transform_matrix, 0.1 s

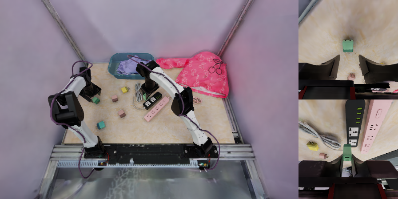R 343 24 108, 2 1 -100, -75 -66 -2, 27. L 361 396 65, 16 29 -94, 85 -53 -1, 65. Camera -107 -21 856, 49 3 -87, 0 -100 -3
right matrix: 0.664 -0.748 0.023 0.343 -0.748 -0.664 0.010 0.024 0.008 -0.024 -1.000 0.108; gripper: 0.027
left matrix: 0.503 0.848 0.163 0.361 0.799 -0.529 0.286 0.396 0.329 -0.013 -0.944 0.065; gripper: 0.065

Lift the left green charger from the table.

right matrix: 0.676 -0.737 -0.011 0.339 -0.737 -0.676 0.000 0.024 -0.007 0.008 -1.000 0.098; gripper: 0.012
left matrix: 0.505 0.846 0.168 0.362 0.798 -0.533 0.281 0.394 0.327 -0.008 -0.945 0.067; gripper: 0.066
